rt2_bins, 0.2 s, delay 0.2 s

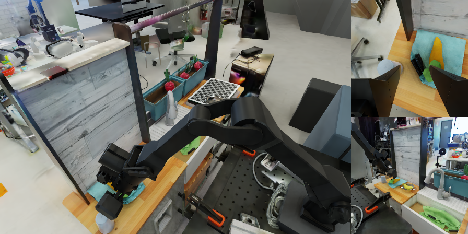R 498 243 93, 48 29 -83, 32 -94 -13, 50. Camera 164 368 676, 45 -61 -65, -80 -59 0

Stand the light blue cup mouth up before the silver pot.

0 120 138 125 127 112 135 73
